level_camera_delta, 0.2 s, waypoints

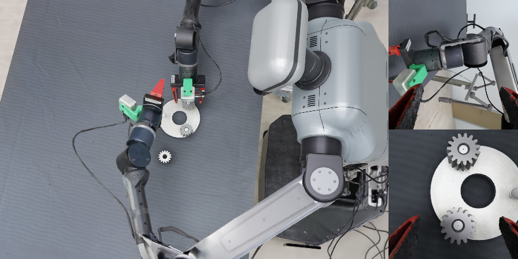R -14 1335 517, -1 86 -51, -100 0 1, 68. L -83 1106 446, 24 37 90, 13 -93 35, 67. Camera 1408, 0 96 29, 100 0 0

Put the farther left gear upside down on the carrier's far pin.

R500500503501501500499 L502511497499504507500
